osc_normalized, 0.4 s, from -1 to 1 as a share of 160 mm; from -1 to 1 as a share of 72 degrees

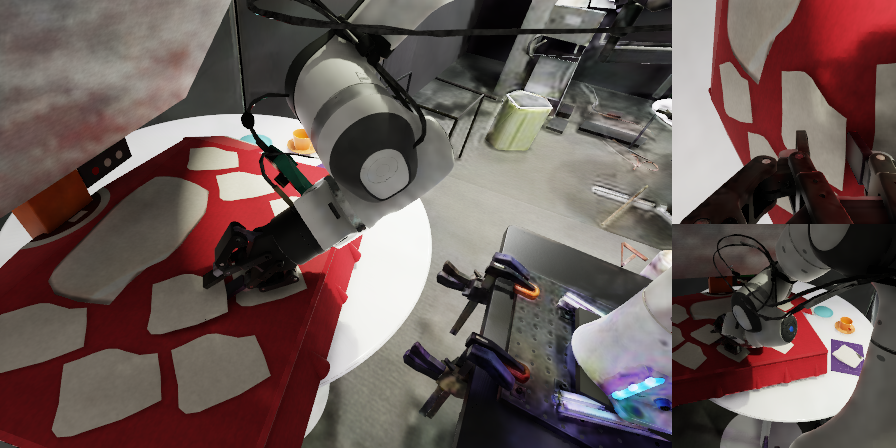R 569 260 130, 57 57 -59, -43 -41 -81, 30. Camera 327 446 526, 29 -67 -69, -87 -48 10

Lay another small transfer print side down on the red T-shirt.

[-0.075, -0.263, 0.226, -0.056, -0.081, 0.043, 0.30]
